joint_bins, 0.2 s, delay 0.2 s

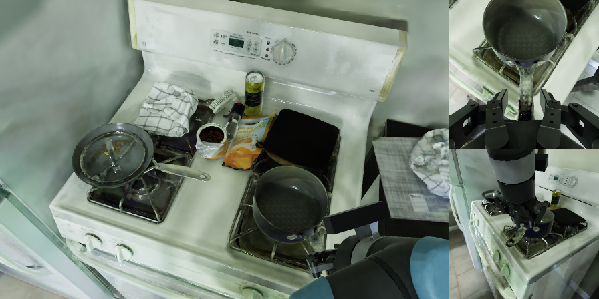R joints -230 -103 132 -121 -65 -84, 411 -117 170, 34 25 -91, 57 -82 -1, 44. Camera 147 -2 778, 57 19 -80, 31 -95 0

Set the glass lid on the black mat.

134 132 124 128 126 133 131
